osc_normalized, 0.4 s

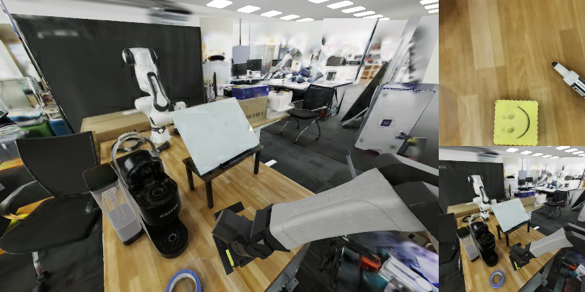R 424 122 62, 46 -18 -87, -36 -93 1, 74. Camera 294 329 613, 60 -63 -49, -74 -67 -4

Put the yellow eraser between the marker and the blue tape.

[-0.047, 0.026, 0.056, -0.005, -0.004, 0.006, -0.99]
